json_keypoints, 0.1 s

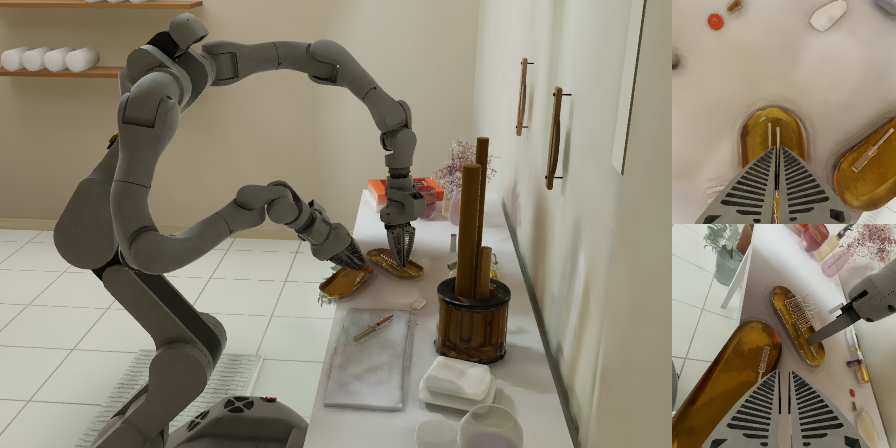R 427 56 60, 52 53 -67, 79 -1 61, 11. L 534 155 27, 5 -8 -100, -83 -56 0, 2. Camera 552 -1767 836, -10 93 -34, 99 10 0
{"right": {"points": [364.4, -7.5, 139.9, 414.5, 56.3, 50.1, 439.1, 56.0, 69.0]}, "left": {"points": [527.4, 164.2, 146.4, 524.8, 149.0, 26.8, 543.1, 161.3, 26.9]}}

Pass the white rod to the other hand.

{"right": {"points": [404.5, -14.9, 132.5, 454.5, 57.3, 49.2, 477.2, 59.4, 70.5]}, "left": {"points": [528.3, 160.7, 159.0, 526.1, 145.2, 39.6, 543.6, 155.0, 39.7]}}
